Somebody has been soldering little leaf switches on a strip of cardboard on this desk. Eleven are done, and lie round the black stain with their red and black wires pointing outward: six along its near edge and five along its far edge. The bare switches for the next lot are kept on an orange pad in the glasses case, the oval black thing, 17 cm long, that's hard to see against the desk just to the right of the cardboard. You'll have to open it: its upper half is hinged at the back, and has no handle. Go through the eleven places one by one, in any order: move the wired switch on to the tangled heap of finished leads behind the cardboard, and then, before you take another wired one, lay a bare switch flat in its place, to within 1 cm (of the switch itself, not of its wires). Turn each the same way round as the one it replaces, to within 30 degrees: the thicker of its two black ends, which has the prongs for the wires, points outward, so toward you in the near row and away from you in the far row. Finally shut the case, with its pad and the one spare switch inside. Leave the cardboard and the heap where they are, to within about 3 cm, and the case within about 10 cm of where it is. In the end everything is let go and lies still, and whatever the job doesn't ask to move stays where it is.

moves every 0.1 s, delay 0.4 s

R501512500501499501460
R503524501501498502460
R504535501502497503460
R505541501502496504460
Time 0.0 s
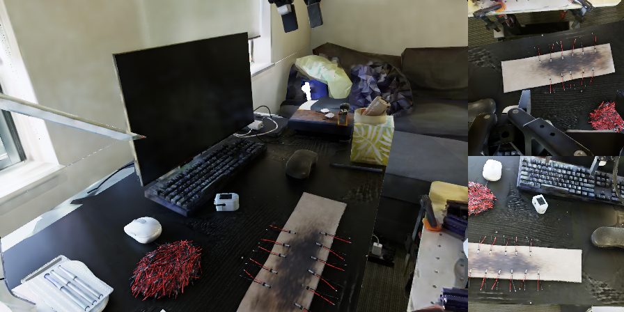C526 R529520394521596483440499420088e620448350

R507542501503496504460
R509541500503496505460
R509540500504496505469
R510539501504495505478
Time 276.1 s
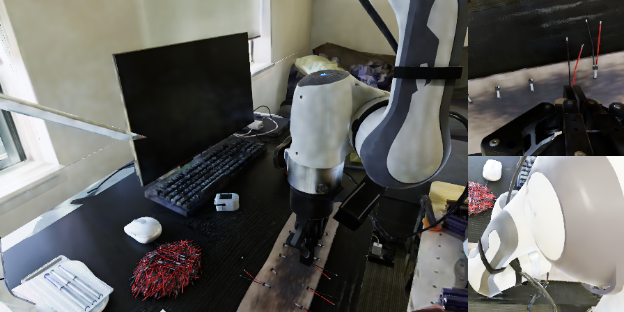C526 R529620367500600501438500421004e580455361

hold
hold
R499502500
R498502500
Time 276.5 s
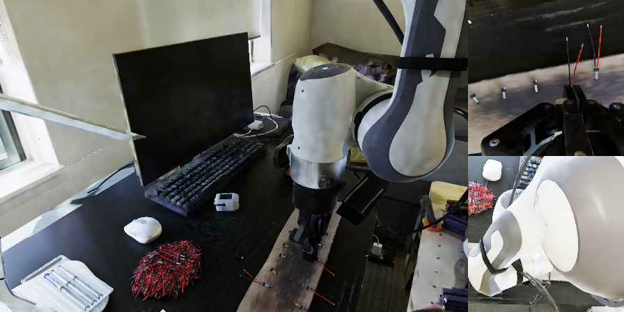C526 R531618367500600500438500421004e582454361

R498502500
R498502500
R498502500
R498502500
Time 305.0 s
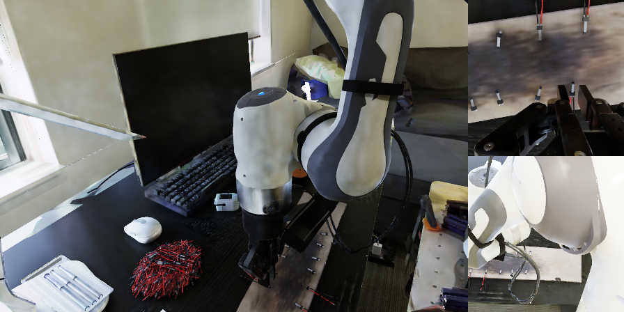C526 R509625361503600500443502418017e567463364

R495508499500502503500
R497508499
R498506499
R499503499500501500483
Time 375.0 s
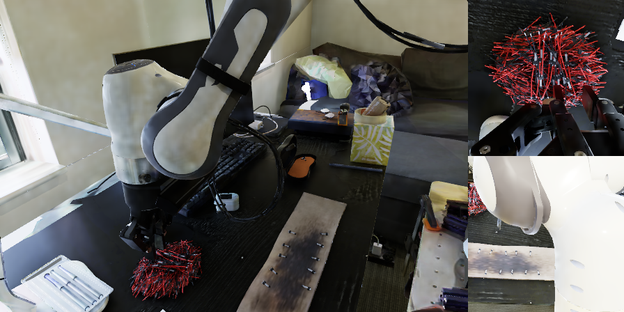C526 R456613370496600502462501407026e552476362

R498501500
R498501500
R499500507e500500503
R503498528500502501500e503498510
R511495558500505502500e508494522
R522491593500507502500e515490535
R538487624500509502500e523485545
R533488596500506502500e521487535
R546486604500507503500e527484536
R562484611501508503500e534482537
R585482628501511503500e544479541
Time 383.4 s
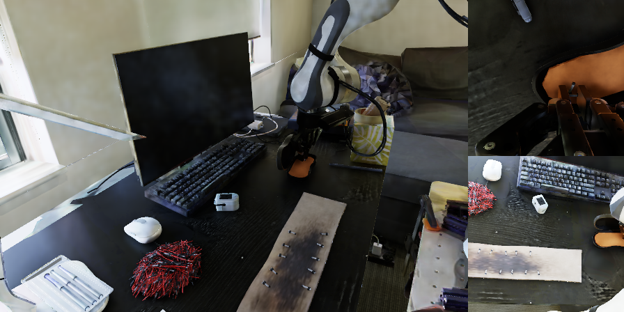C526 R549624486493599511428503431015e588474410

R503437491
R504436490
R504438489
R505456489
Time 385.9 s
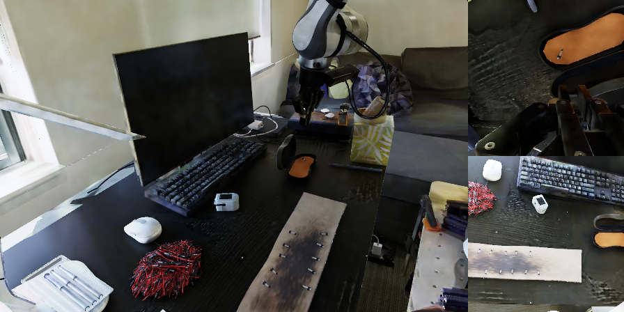C526 R549593484493599511428502431015e595459393

R476508475499508500490e491500495
R473508471499509500490e490500493
R471509468499510500490e489500492
R470509465499511500490e488500491
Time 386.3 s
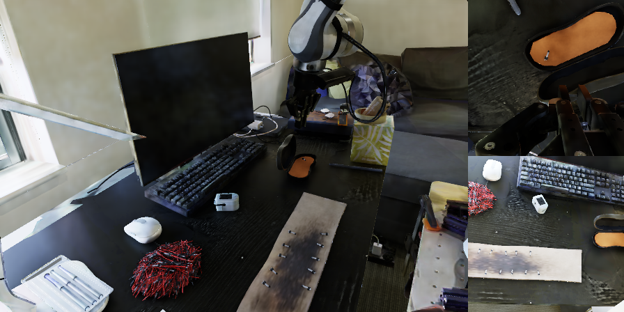C526 R543595479494599509424501435015e593459392

R470510462499513500490e487500490
R470510459499514500490e487500489
R470510457499514499490e487499488
R471510454500515499490e487499487
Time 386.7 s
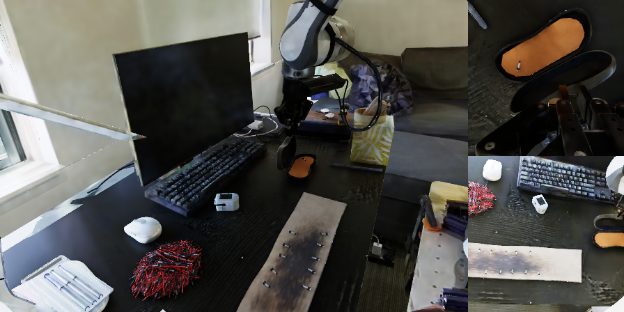C526 R534598469495600507418500443015e590459390

R473510452500515499490e487499485
R474511449500516499490e487499484
R476511447501516499490e488499483
R478511446501517499490e488499482
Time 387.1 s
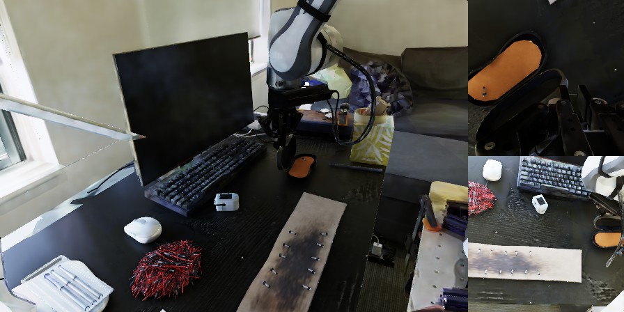C526 R524601454498600505411500455015e586459386

R480511445502517500490e489499482
R482511444502518500490e490499481
R485511443503518500490e490499480
R487511443503518500490e491499480
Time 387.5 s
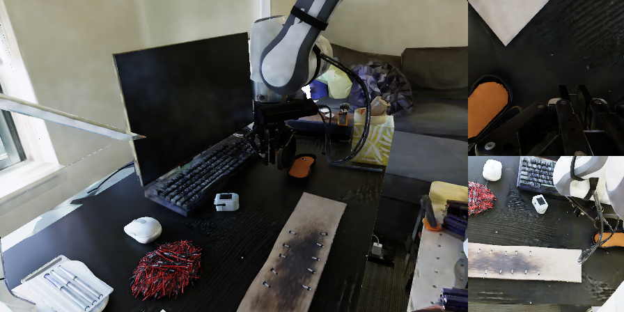C526 R516605436502600503405502470015e582459382

R489510443503518501490e492499479
R492510443503518501490e493499479
R495509444503517501490e494499479
R497509445504517501490e495499479
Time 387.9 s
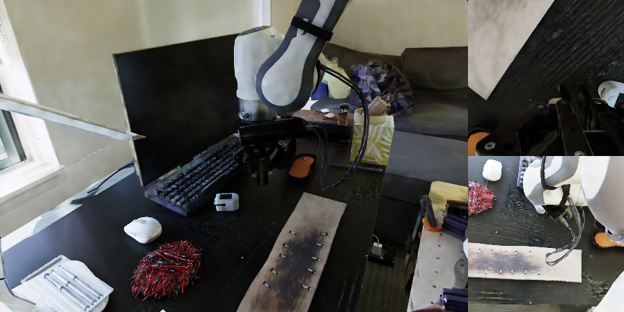C526 R511609416505600504401505488015e578459376

R499509446504517501490e496499479
R502508448504517502490e496499479
R504508450504516502490e497499480
R506507452504516503490e499499480
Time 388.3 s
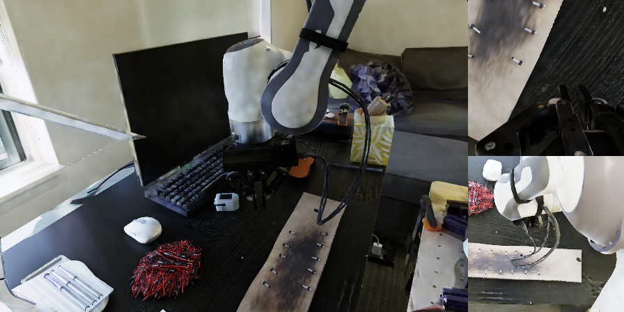C526 R509612396508600505400508506015e576458370

R507507455504515503490e499499481
R508506457503515503490e500499482
R509506460503514503490e500499483
R509505463503513503490e501499484
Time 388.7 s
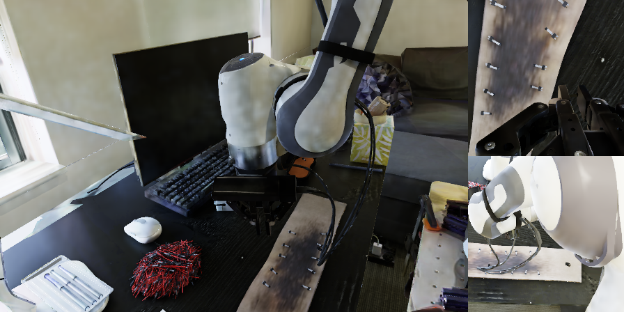C526 R511615379510599508403508523015e574458364

R510505466503512503490e501499484
R510504469503512504490e502499485
R509504472503511504490e502499486
R509503475503510504490e503499488
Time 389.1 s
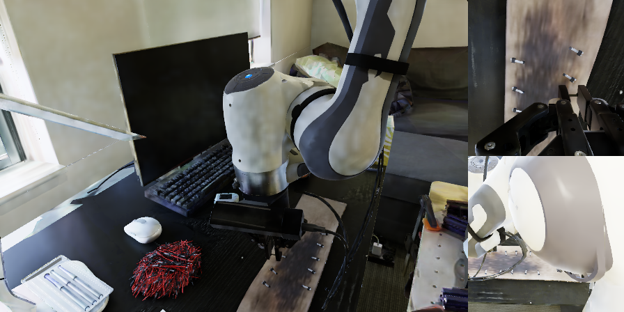C526 R515617365512599510407507537015e574458358

R508503478502509504490e503499490
R506502481502508504490e503499491
R505502485501506504490e502499492
R503501488500505503490e502499494
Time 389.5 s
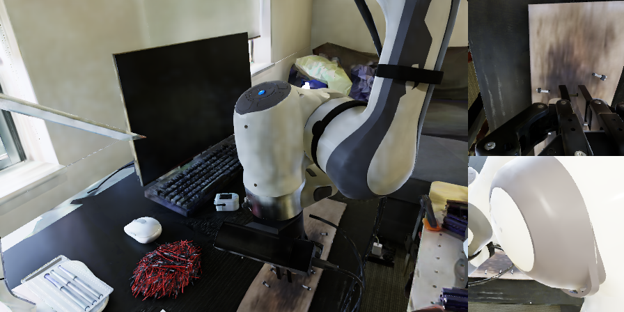C526 R519619354512598513412505547015e574458354

R501500491500504503490e502499495
R498500495500503503490e502499497
R496499498499502503490e502499499
R496499500499501503490
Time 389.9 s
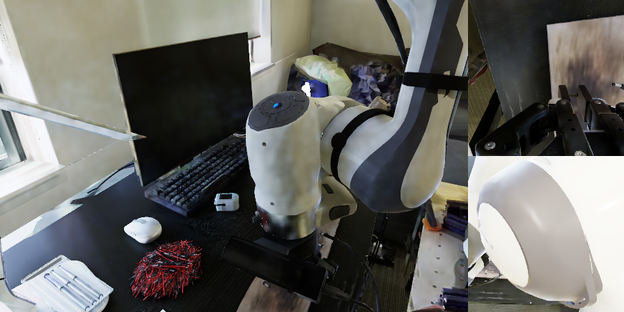C526 R522620349512598515416503554015e574458351

R495499501
R495499500
R495499500499500503490
R496499500
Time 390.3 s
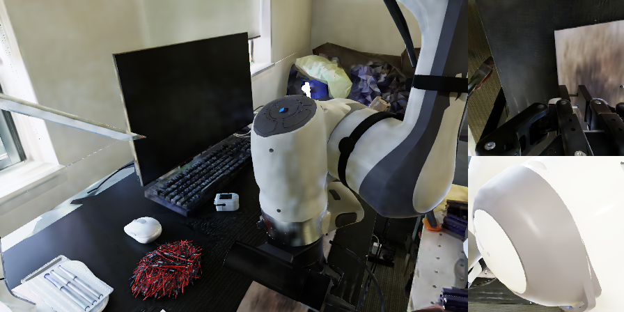C526 R523620347512598515417502556015e574458350

R498499500
hold
hold
R500504500
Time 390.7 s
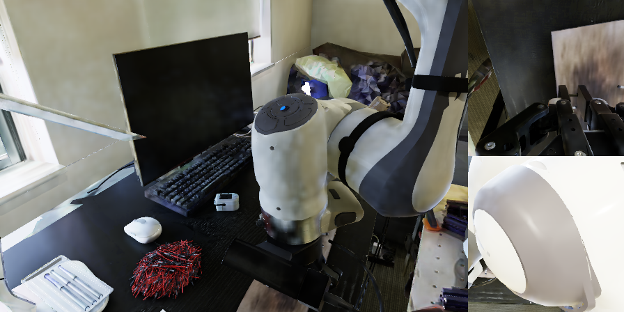C526 R522620347511598514417501556015e575458350

R500508500
R500512500
R500516500
R500519500
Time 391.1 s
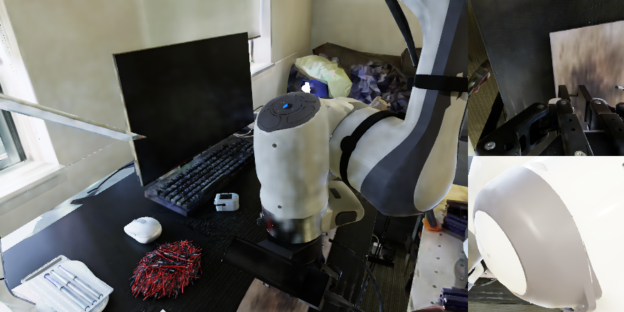C526 R522620347510599514417500556015e575458350

R499520500e481513488
R499518500e483512487
R498516499
R498513498
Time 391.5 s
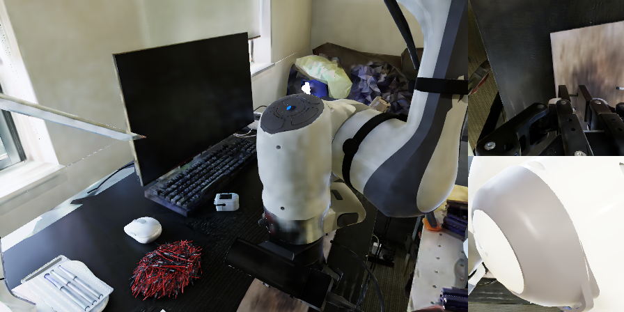C526 R522621347509599514417500556015e574458350

R497511499
R496509500
R496508500
R496508500
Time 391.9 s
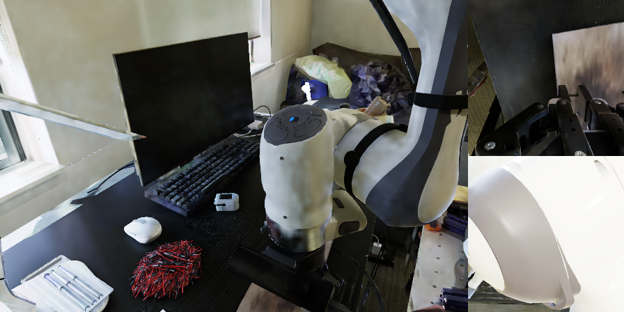C526 R523624347509599515417499556015e572460348

R496508499
R496508499
R496506499
R496504500500499499514
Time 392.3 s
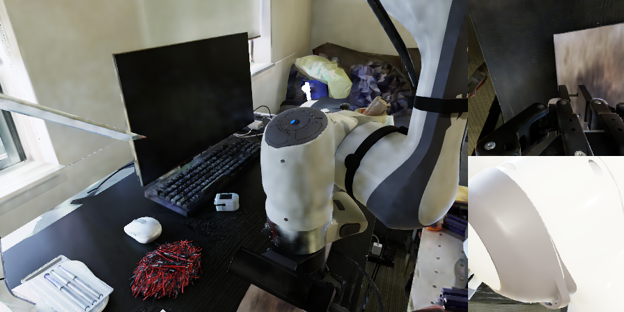C526 R523625347509599515417499556015e571460347

R498501500500499499510
R499499500500499500510
hold
R502499500
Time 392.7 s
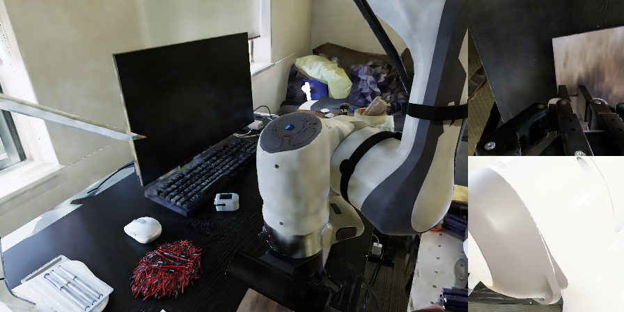C526 R522627347510598514417500556015e569461347

R502498500
R502498500
R502498500
R502498500
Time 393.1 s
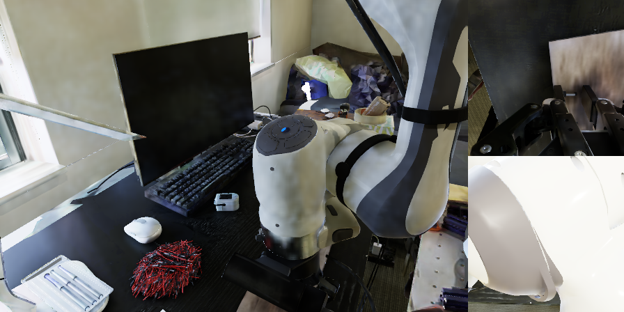C526 R521627347510599514417500556025e569462346

R502498500
R502499500
R502499500
R502499500
R502494500
R502489500
R502483500e517489499
R502478500e522486500
R503478501499493499500
R503480501498485498500
R504482503498480498500
R504484504498477498500
R503485505498476498500
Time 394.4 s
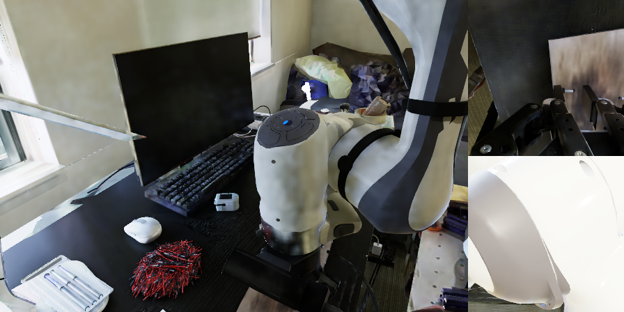C526 R521623347508599514415499553025e572460346

R503486506498475498500
R502486506497474498500
R502486505497474499500
R501486504497474499500
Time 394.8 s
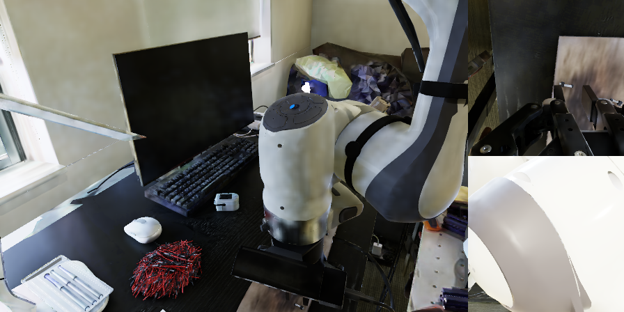C526 R521619346507599513406502533025e576457348

R501486503497474499500
R500486502497474500500
R500486502497474500500
R500486503497474500500
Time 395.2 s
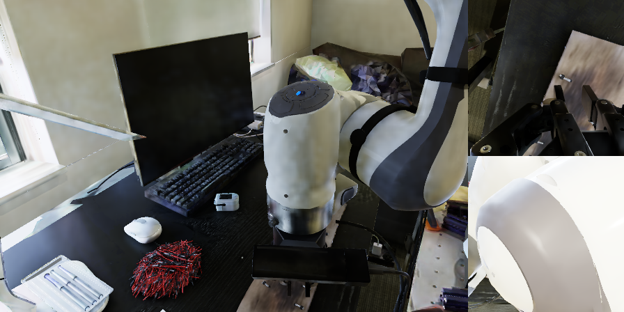C526 R522616347505599512400504507025e579455350

R500487503497474500500
R500487502497474500500
R500487501497474500500
R500487501496474500500
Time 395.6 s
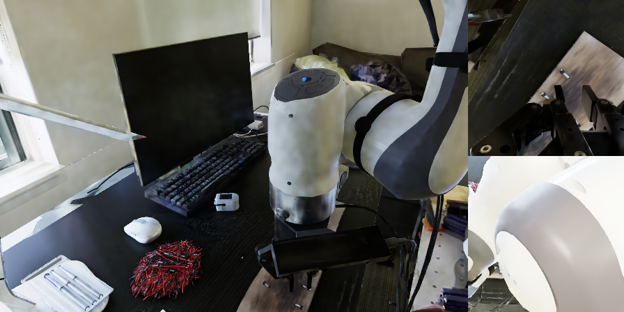C526 R521613348503599510402505480025e583454352

R500487500496475500500
R500487501496475500500
R500487501496475500500
R501487501496475500500
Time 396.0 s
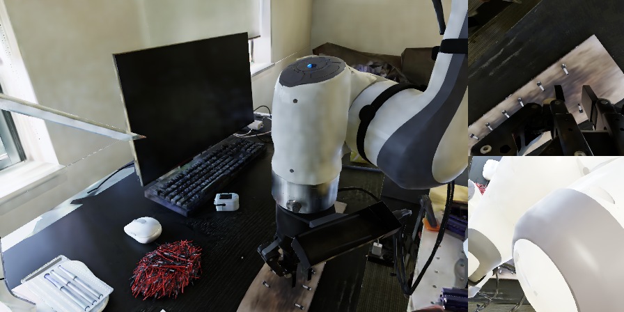C526 R521610348502600509412506453025e586452353

R501487501496475500500
R501487501496475499500
R501487501496475499500
R501490501497483499500
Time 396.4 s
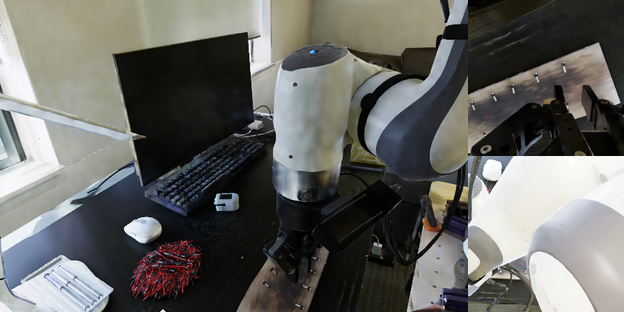C526 R521607348500600506427504431025e590451354

R502493501499490499500
R503495501499496499500
R503496501
R502497501
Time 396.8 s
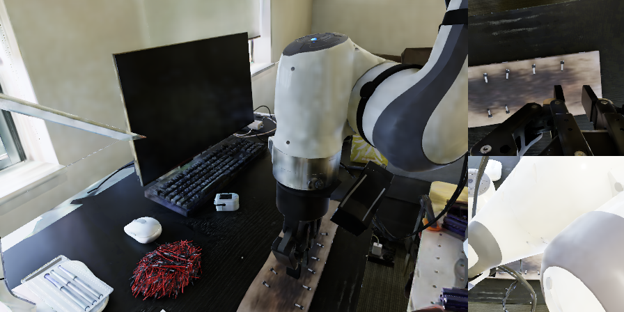C526 R520605348499600502447501415025e593450354

R502497501
R501497501
R501498501
hold
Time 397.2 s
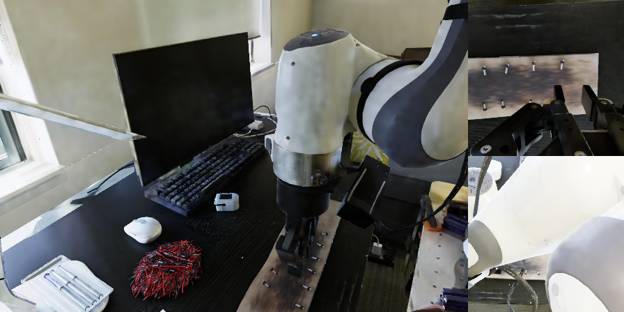C526 R521604348499600502451501413025e594450354

hold
hold
hold
R500498500500492500500
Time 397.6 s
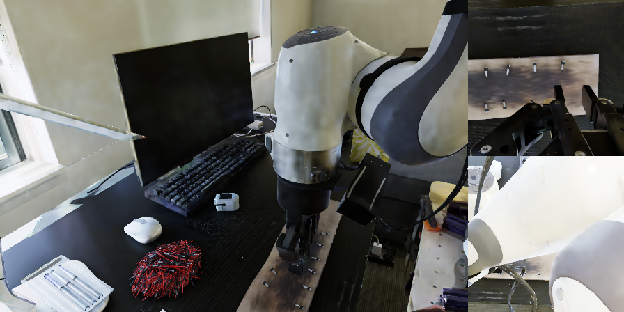C526 R521603349500600501450501413025e595450355

R500495500499485499500
R499495500499487499500
R499495500499492500500
R498497500499496500500
R498498500
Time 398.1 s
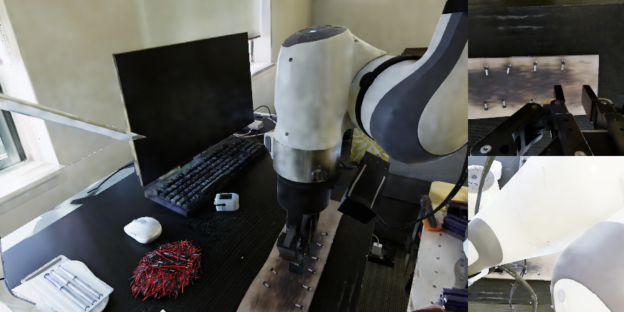C526 R521603349501600501455501410025e595450355

hold
hold
R498500501
hold
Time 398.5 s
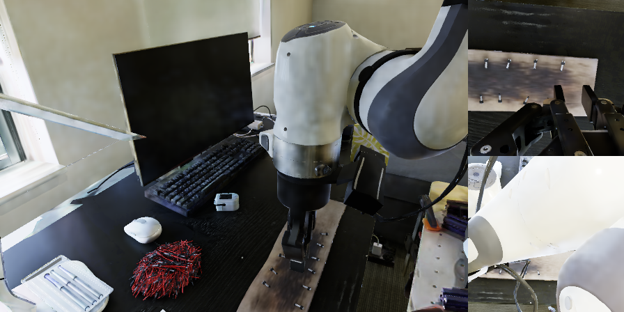C526 R521602348501600500462500408025e596449355

hold
hold
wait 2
R499500499
hold
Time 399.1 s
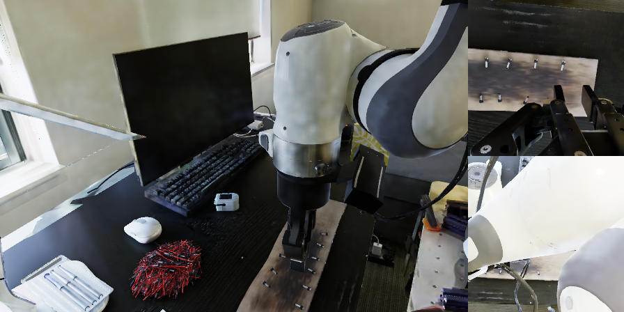C526 R521602349501600500462500407025e596449355

hold
hold
hold
R506504513500499500475
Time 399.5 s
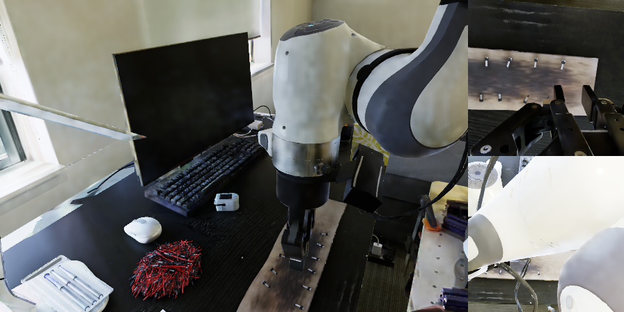C526 R521602349501600500462500407025e596449355

R513508525500499500475
R513508524500499500478
R518511530500499501487
R520513534
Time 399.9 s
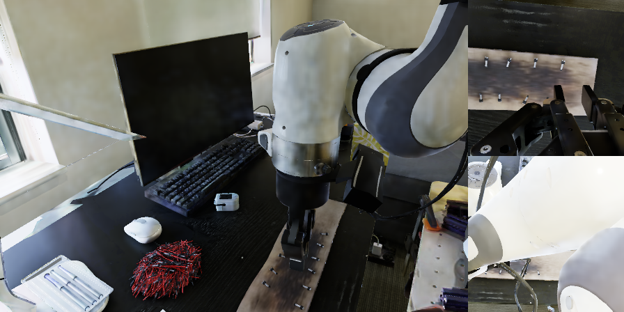C526 R521602349501600500462500407022e596449355

R516511527
R518512531501498503500
R519512533501498503500
R515510527501498503500
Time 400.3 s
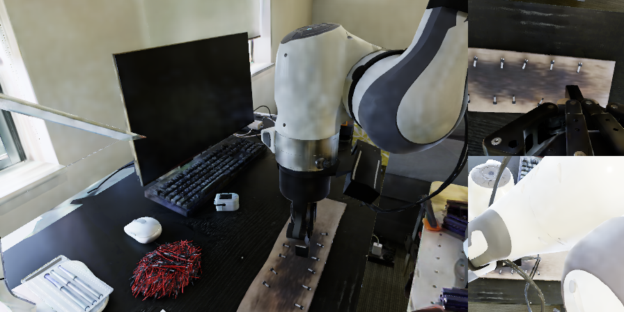C526 R525604357503600499463501407000e596449357

R517512531501498503500
R518513535501497503500
R514512528501497503500
R517513532501498503500
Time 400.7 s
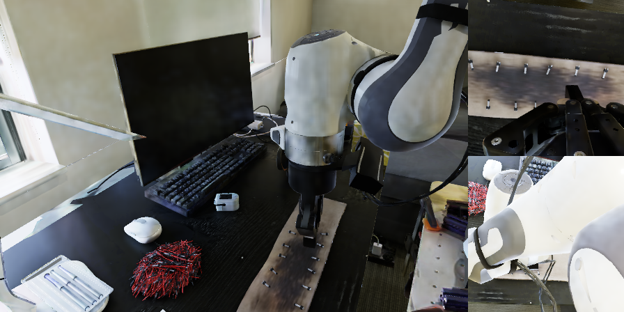C526 R530607366503600499464500407000e596449359

R518514534501498503500
R514512527501498503500
R517513531502498502500
R518514535502498502500
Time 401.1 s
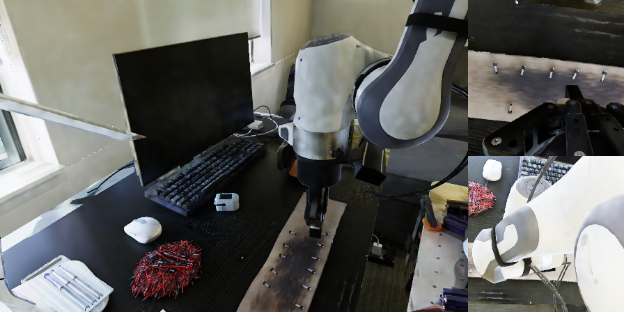C526 R534609374503600499466500406000e596450361

R515512528502499503500
R517513533502498503500
R519514536502498502500
R516512529502498502500
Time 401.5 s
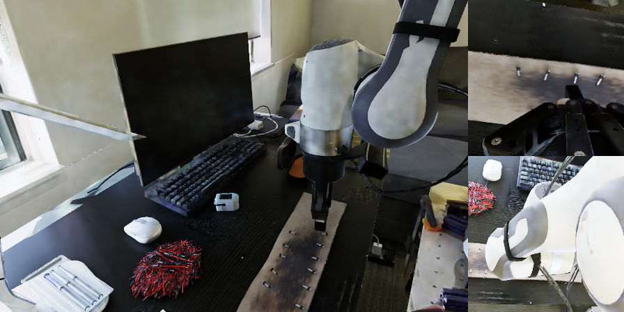C526 R539612382503600498467499405000e594450363

R512513523503498502500
R507514515503498502500
R503516509503497501500
R501518507503497501500
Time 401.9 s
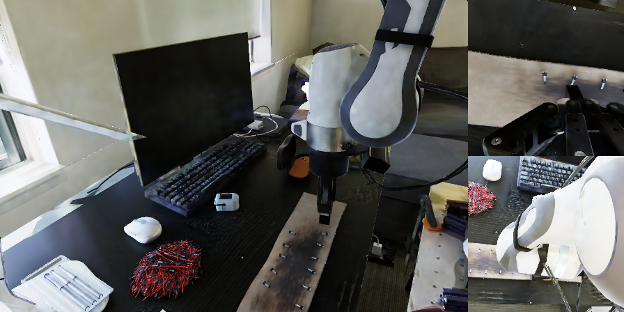C526 R544614391502600497468498405000e591451364

R499523507503498501500
R499527507503499501500
R499526507503499501500
R499524507
